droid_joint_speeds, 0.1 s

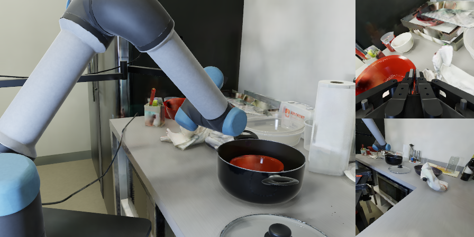R joints -206 -51 96 -184 -46 -6, 803 -55 169, 79 38 -48, 20 -90 -38, 3. Camera -318 -477 455, 87 41 -27, 43 -90 0

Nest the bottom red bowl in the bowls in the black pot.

[-0.53, -0.38, 0.40, 0.16, 0.02, -0.02, 1.00]
